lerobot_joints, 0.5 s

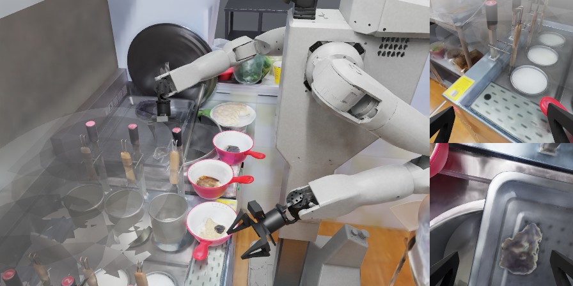R joints -60 -44 77 88 -7 -25 70, 585 -120 168, -9 35 -93, 98 20 -2, 89. L joints -59 -3 21 -138 22 13 -14, 237 428 192, 80 47 -38, 50 -86 0, 89. Camera 217 1082 982, 11 -82 -56, -99 -13 0
{"right_j1.pos": -59.6, "right_j2.pos": -44.1, "right_j3.pos": 76.6, "right_j4.pos": 88.3, "right_j5.pos": -6.7, "right_j6.pos": -25.3, "right_j7.pos": 69.6, "right_grip.pos": 99, "left_j1.pos": -58.8, "left_j2.pos": -3.5, "left_j3.pos": 21.4, "left_j4.pos": -138.4, "left_j5.pos": 21.9, "left_j6.pos": 12.9, "left_j7.pos": -14.1, "left_grip.pos": 99}

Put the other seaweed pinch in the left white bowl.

{"right_j1.pos": -59.5, "right_j2.pos": -42.2, "right_j3.pos": 76.0, "right_j4.pos": 83.2, "right_j5.pos": -6.7, "right_j6.pos": -27.9, "right_j7.pos": 67.5, "right_grip.pos": 100, "left_j1.pos": -58.8, "left_j2.pos": -3.5, "left_j3.pos": 21.4, "left_j4.pos": -138.4, "left_j5.pos": 21.9, "left_j6.pos": 12.9, "left_j7.pos": -14.1, "left_grip.pos": 99}
